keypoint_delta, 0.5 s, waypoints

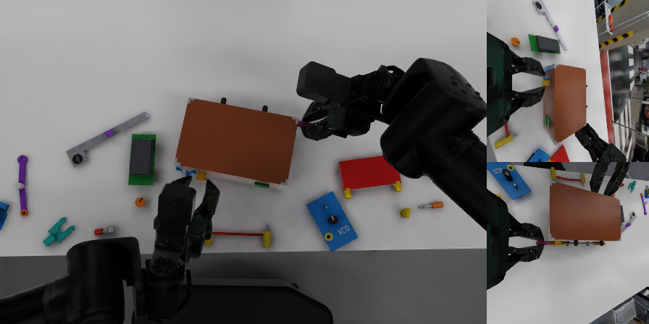R 142 807 219, -38 92 6, 20 1 98, 11. L -72 793 98, 13 72 68, 98 0 -19, 30. Camera 843, 2 98 17, 100 -2 0

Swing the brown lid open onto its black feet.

R500500500502500511498500489 L502500501479500504523501495
